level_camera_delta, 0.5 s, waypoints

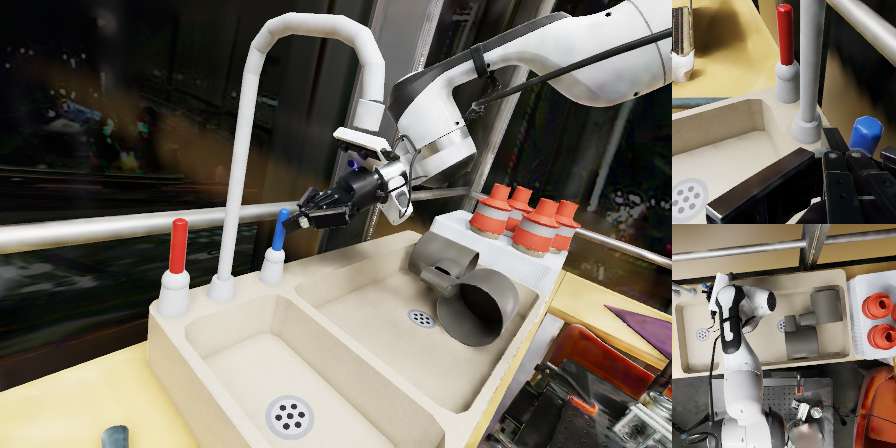R -29 207 515, -74 51 -44, -49 5 87, 0. Camera 428, 8 34 94, 97 -23 0

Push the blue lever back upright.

R490501507498500503499
